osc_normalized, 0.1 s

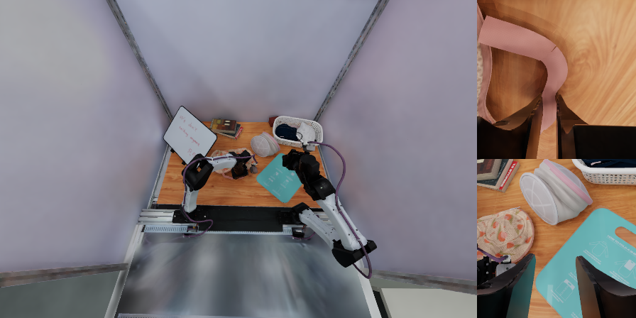R 250 -230 286, 93 10 -35, 1 -96 -27, 42. L 257 43 15, 5 -17 -99, -98 -18 -1, 10. Camera -172 14 967, 51 2 -86, 2 -100 -1

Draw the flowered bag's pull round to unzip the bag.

[0.024, 0.013, -0.021, -0.043, 0.016, 0.106, 0.38, -0.041, 0.046, 0.002, 0.002, 0.002, -0.075, 1.00]
